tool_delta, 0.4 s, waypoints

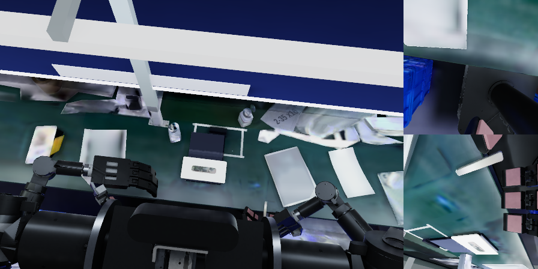R 288 1399 136, -7 98 -20, -99 -3 16, 53, tips -26 91 161, -28 143 170, -32 167 148, -30 186 121. L -299 1243 198, 38 39 -84, -54 -64 -54, 117, tips -33 -93 162, 55 -217 211, 50 -243 185, 42 -260 153. Camera 1405, 1 94 34, 100 -2 0

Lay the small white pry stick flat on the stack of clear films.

R496502511500501500487t502501499i495488489m495486488r495487490 L500500500500500500499t500500500i501500500m500500500
